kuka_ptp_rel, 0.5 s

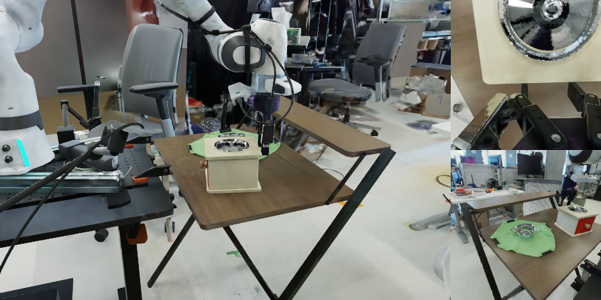R joints -27 39 14 -102 -13 139 9, 632 -152 100, -1 2 -100, 26 97 1, 57. Camera 213 -1038 486, 30 88 -37, 95 -32 0

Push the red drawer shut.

PTP_REL {A1 -0.23, A2 -1.80, A3 -0.08, A4 -3.22, A5 0.47, A6 1.26, A7 -0.27}
GRIP(55.8)
